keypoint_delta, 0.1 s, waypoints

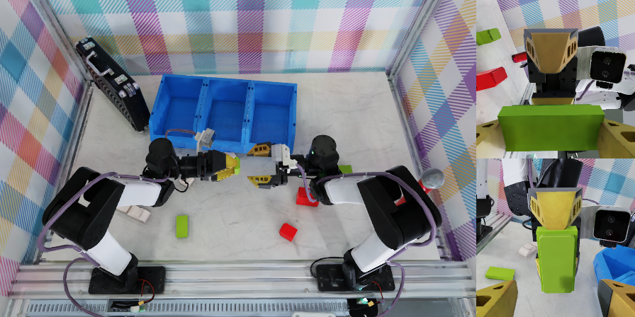R 18 759 412, -100 1 0, 0 -25 97, 60. L -28 758 411, 100 0 1, 0 -97 -26, 62. Camera 950, -2 87 50, 100 2 0

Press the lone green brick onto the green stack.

R498499501500499500501497499 L500499501500541511500462490
